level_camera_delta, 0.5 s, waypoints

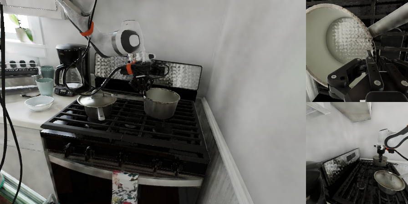R -11 319 769, 26 96 -5, -95 27 14, 9. Camera 480, 4 41 91, 99 -10 0

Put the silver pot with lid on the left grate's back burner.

R346480640495479502492
